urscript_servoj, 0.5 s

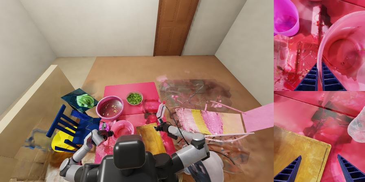R joints -55 -91 87 -104 44 -2 42, 421 -312 84, 60 40 -70, 49 -87 -8, 82. L joints -19 53 -15 -135 48 88 29, 351 193 138, 42 -19 -88, 12 -96 27, 10. Camera -47 -60 1240, 66 -5 -75, -9 -100 -2
servoj([-0.9593, -1.5802, 1.5232, -1.8166, 0.7684, -0.0418, 0.7288]) # right
rq_move(53) # right
servoj([-0.3299, 0.9311, -0.2644, -2.3562, 0.8415, 1.5392, 0.4977]) # left
rq_move(231) # left

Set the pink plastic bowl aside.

servoj([-1.3762, -1.5516, 2.0843, -2.2735, 0.4846, 0.4774, 0.4656]) # right
rq_move(84) # right
servoj([0.2599, 1.1203, 0.1191, -2.4823, 1.0108, 1.2508, 0.7805]) # left
rq_move(255) # left
